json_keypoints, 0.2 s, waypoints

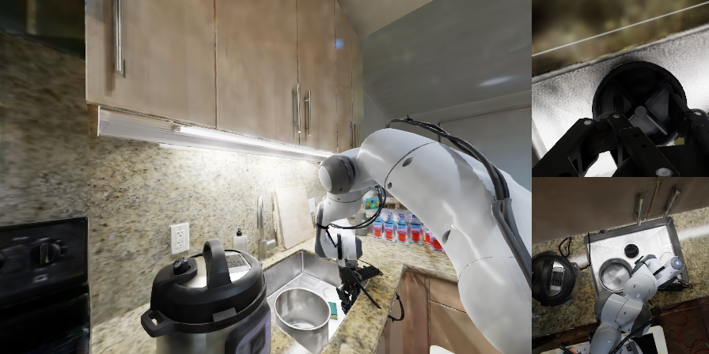R 362 -460 -121, -11 5 -99, 29 96 2, 40. Camera 117 321 436, 69 -73 1, -73 -69 -2
{"arm": {"points": [374.9, -466.3, -2.0, 353.4, -488.3, -121.7, 370.7, -431.4, -120.5]}}

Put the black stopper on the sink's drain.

{"arm": {"points": [375.2, -468.4, -10.7, 355.0, -493.7, -130.0, 372.3, -436.5, -130.1]}}
